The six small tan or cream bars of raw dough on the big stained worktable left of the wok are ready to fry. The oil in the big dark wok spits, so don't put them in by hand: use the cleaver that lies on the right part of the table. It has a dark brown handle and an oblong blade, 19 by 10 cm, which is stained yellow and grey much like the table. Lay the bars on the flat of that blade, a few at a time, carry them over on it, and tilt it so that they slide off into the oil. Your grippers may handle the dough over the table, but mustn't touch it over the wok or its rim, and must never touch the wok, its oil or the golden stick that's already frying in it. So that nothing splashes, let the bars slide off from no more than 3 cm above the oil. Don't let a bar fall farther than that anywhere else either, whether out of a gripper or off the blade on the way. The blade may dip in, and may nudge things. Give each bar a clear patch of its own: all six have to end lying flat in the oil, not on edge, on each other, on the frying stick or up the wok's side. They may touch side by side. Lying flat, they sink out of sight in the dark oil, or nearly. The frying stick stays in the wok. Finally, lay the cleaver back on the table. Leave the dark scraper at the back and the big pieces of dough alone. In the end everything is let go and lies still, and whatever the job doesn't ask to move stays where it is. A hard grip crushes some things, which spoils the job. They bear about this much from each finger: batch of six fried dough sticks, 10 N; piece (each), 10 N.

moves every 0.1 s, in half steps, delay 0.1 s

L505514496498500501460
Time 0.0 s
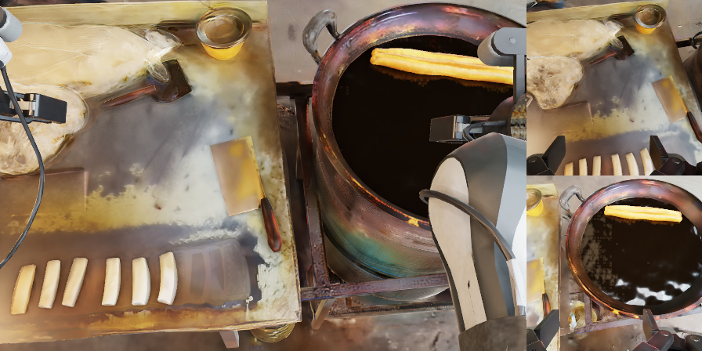C563 R571632333502587550600501495090e547590183 L422632340503588547600500492090e426589190

L510530493494498500460
L523572480485496500461
L535606472477494501476
L549640463471492501491
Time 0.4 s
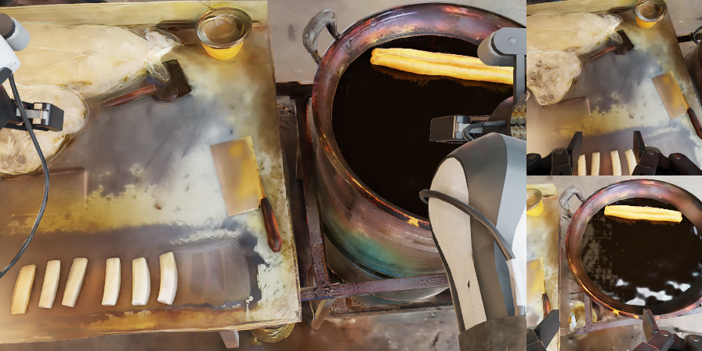C563 R571632333502587550600501495090e547590183 L423637339503590543600500493054e427588190

L558660458467490502500
L564668458466490500500
L567672460466490498500
L568672462465488496500
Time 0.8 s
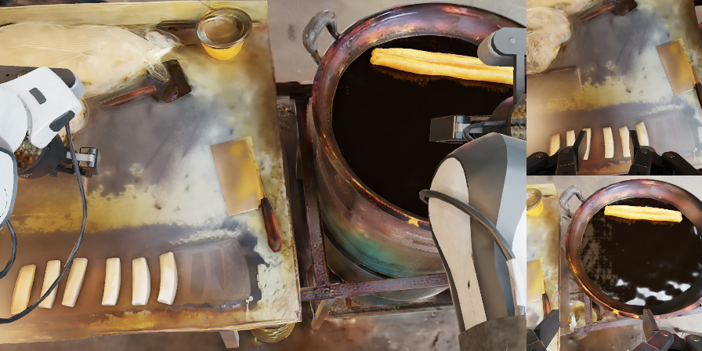C563 R571632333502587550600501495090e547590183 L430661332499596527600501497049e428584194

L568672462463488497500
L568674462463488497500
L568674462463490497500
L567678460461490496500
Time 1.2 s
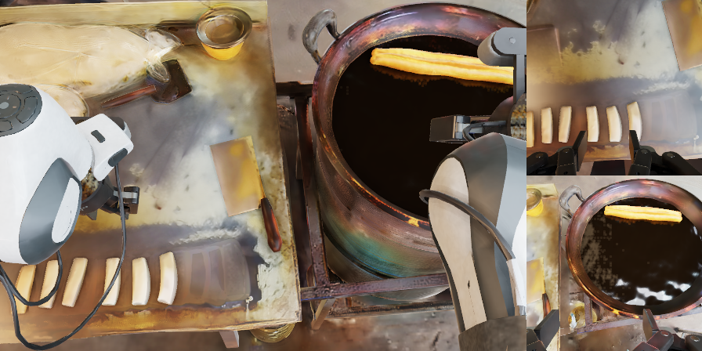C563 R571632333502587550600501495090e547590183 L438686325499599510600501502049e428573209

L569680459461488496500
L567684460459488496500
L568688462459488496500
L560670472465490496500
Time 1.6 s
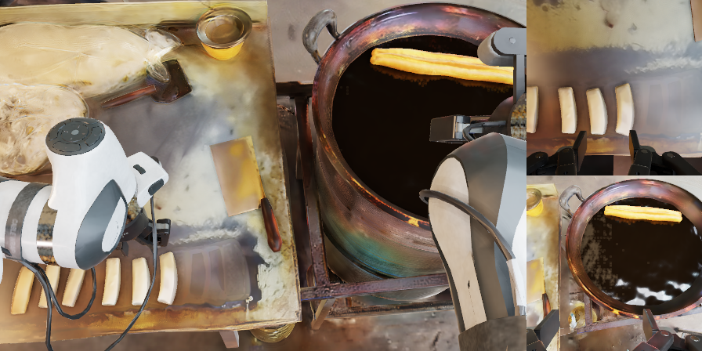C563 R571632333502587550600501495090e547590183 L446711317500600493600500506049e430563240

L553652481472490496500
L539608492480492498500
L529568499489494499500
L521530506
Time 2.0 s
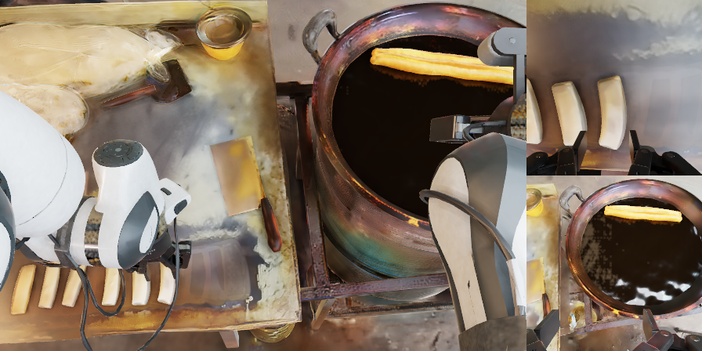C563 R571632333502587550600501495090e547590183 L451732313501598478600500509049e436565274

L515506508
L513494506
L509492503
L509492501
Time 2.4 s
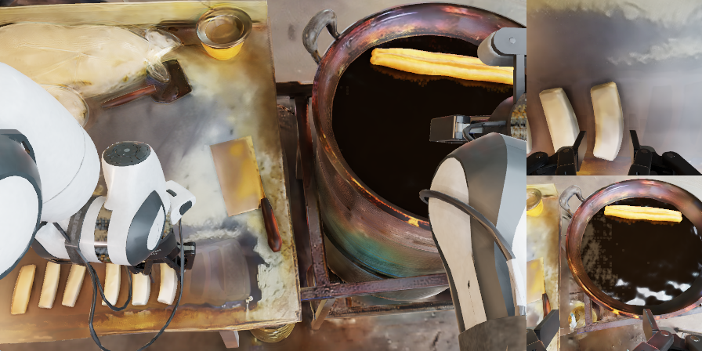C563 R571632333502587550600501495090e547590183 L452736314502597476600501509049e437567281

L509492501
L509492501
L506492500
L502492499
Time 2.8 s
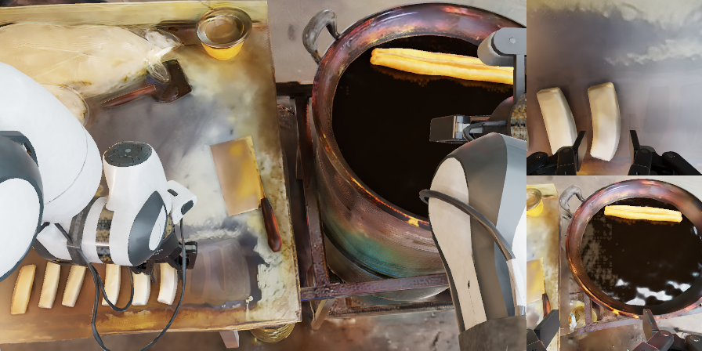C563 R571632333502587550600501495090e547590183 L453735314502597477599500510049e437567281

L498494501
L497496497
L496498495
L496498493
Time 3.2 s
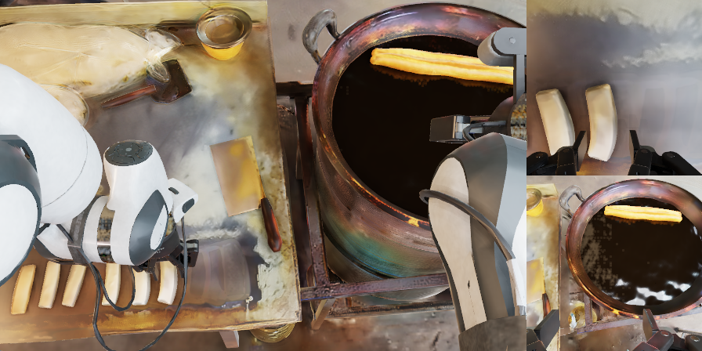C563 R571632333502587550600501495090e547590183 L454735315502598478599500511049e438567280

L496500493
L497500497
hold
hold
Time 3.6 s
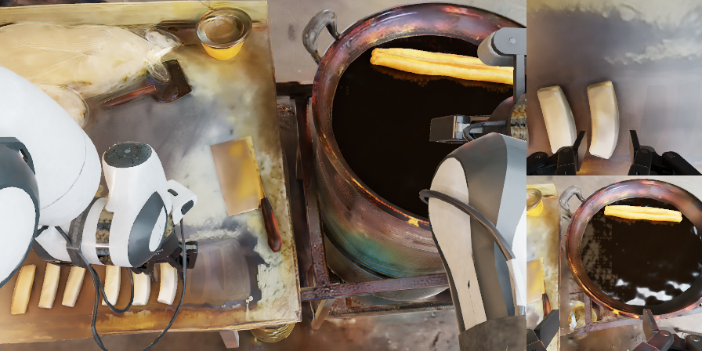C563 R571632333502587550600501495090e547590183 L454735314502598478599500511049e437566279

hold
L496504501
L492510501
L490512501
L490518501
L492524502
L492528502
L493532504
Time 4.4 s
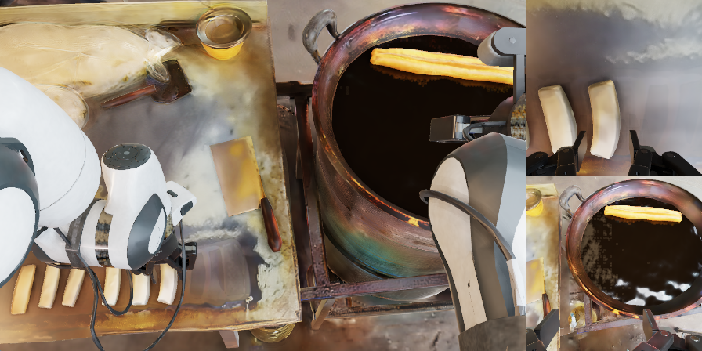C563 R571632333502587550600501495090e547590183 L453735313502598479599500511049e437567280

L494534502
L495534504
L495534504
L495532506
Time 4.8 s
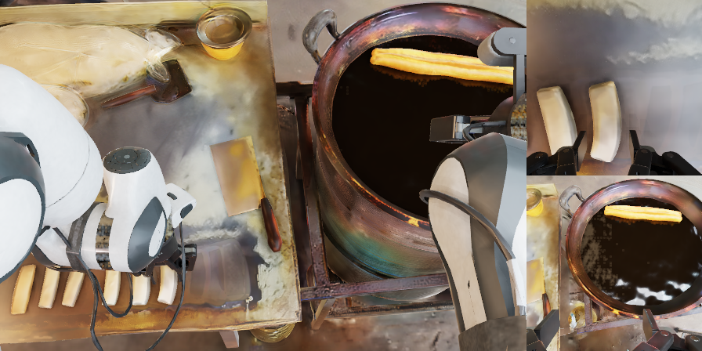C563 R571632333502587550600501495090e547590183 L453737313502598479599500511049e438567281

L495530506
L496528508
L497528509
L497528509
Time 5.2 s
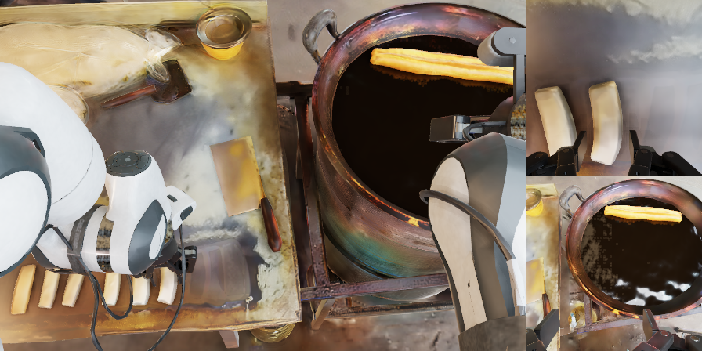C563 R571632333502587550600501495090e547590183 L453738313502598479599501511049e438568283

L499528509
L499528509
L499528509
L499528511
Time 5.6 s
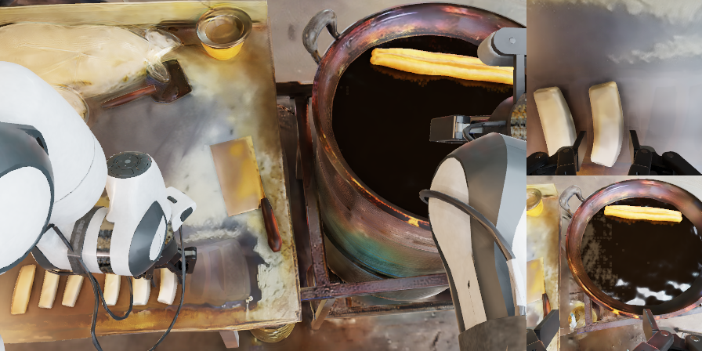C563 R571632333502587550600501495090e547590183 L453739312502598479599501511049e438568284

L499528511
L499528511
L499526511
L499526511
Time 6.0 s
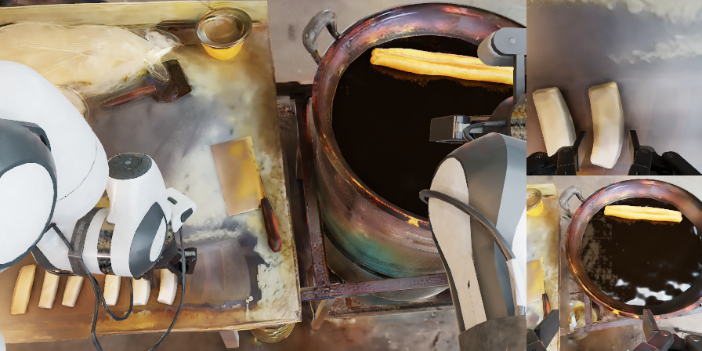C563 R571632333502587550600501495090e547590183 L453739312502598479599501511049e438569285

L499524511
L500524513
L499522509
L497518503
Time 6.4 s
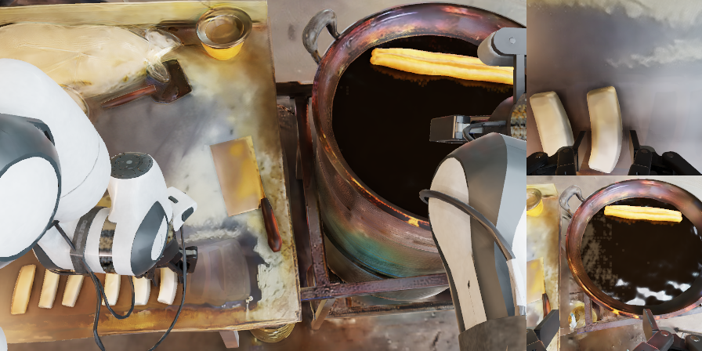C563 R571632333502587550600501495090e547590183 L453740314502598479599501511049e439570286

L500500500500500500500
L500500500
hold
hold
hold
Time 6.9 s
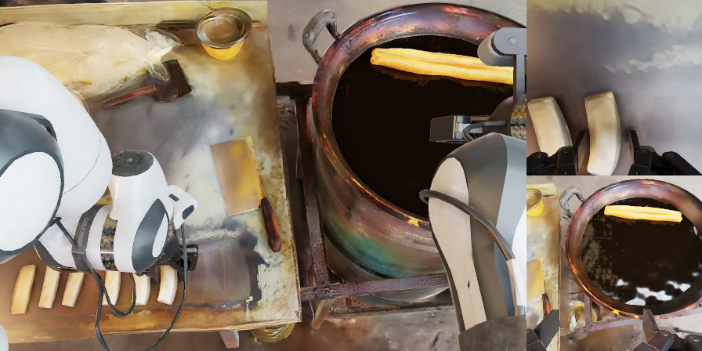C563 R571632333502587550600501495090e547590183 L453740315502598479599500511049e439570287

L499500496
L499500496
L498500494504500501500
L496500495509500501500
L496500493513500502500
L496500487513500502500
L496500487513500502500
